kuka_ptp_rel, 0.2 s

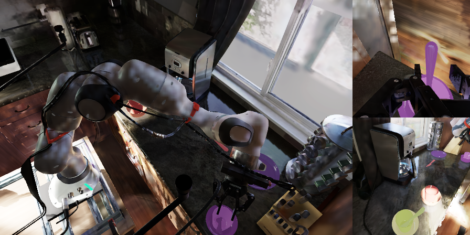R joints -24 30 -18 -91 -38 101 -58, 369 -522 165, -64 -41 -65, -53 85 -1, 45. Camera 107 -614 915, 37 54 -76, 82 -57 0

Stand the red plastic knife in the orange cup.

PTP_REL {A1 0.42, A2 -2.58, A3 1.58, A4 -1.10, A5 1.41, A6 2.23, A7 -2.17}
GRIP(38.3)
